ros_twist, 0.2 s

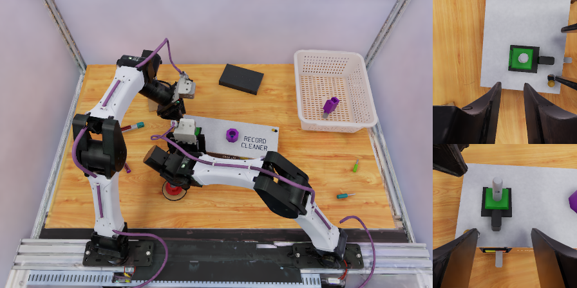R 327 99 115, 94 -15 -32, -14 -99 7, 63. L 402 131 160, -5 -73 -68, -100 8 -2, 27. Camera -171 17 974, 50 1 -87, 1 -100 0

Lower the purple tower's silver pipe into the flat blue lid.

right_twist: {linear: {x: 0.042, y: -0.103, z: 0.071}, angular: {x: 0.04, y: 0.20, z: 0.34}}
right_gripper: {position: 0.064}
left_twist: {linear: {x: 0.051, y: 0.192, z: 0.054}, angular: {x: -0.02, y: 0.04, z: 0.50}}
left_gripper: {position: 0.028}
